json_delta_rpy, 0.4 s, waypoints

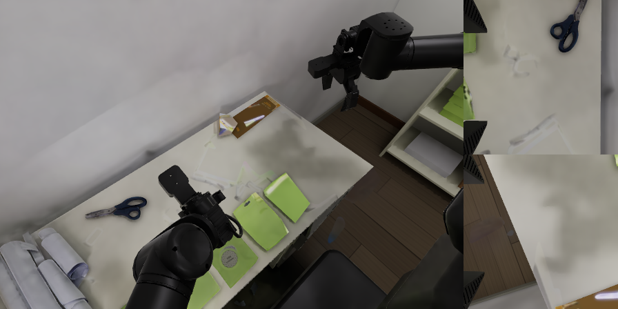R 472 -371 164, -5 -13 -99, 93 -38 0, 108. L 469 238 128, 40 1 -91, 2 -100 -1, 108. Camera 210 320 775, 44 -37 -82, -65 -76 0

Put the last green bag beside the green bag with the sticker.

{"right": {"position": {"x": 0.1, "y": 0.1, "z": 0.1}, "rotation": {"roll": 0.0, "pitch": 0.0, "yaw": 0.1}}, "left": {"position": {"x": 3.5, "y": 3.8, "z": 4.2}, "rotation": {"roll": -0.3, "pitch": -0.3, "yaw": 0.1}}}
